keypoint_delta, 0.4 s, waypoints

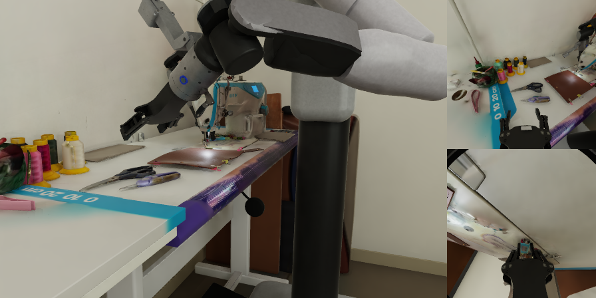R -48 208 1356, 43 89 17, -51 8 86, 25. L -142 90 663, -57 58 58, 70 -3 72, 70. Camera 224, 0 19 98, 100 0 0

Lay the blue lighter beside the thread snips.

R496487499487503521512499478
